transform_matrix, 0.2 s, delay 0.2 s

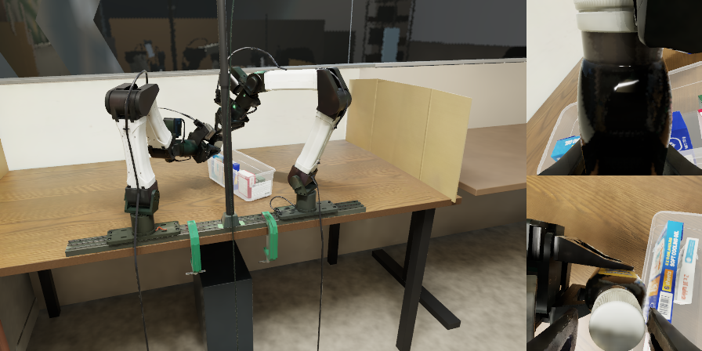R 260 -34 238, 52 42 -74, 51 -85 -12, 45. L 293 -13 168, 41 -89 -18, -86 -32 -39, 31. Camera -1024 196 577, 89 -26 -36, -29 -96 0
right matrix: 0.680 0.515 0.522 0.260 0.321 -0.849 0.419 -0.034 0.659 -0.117 -0.743 0.238; gripper: 0.045
left matrix: -0.290 -0.864 0.411 0.293 -0.320 -0.317 -0.893 -0.013 0.902 -0.390 -0.184 0.168; gripper: 0.031

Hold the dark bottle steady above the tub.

right matrix: 0.795 0.517 0.318 0.263 0.419 -0.846 0.328 -0.032 0.439 -0.128 -0.889 0.245
left gripper: 0.021
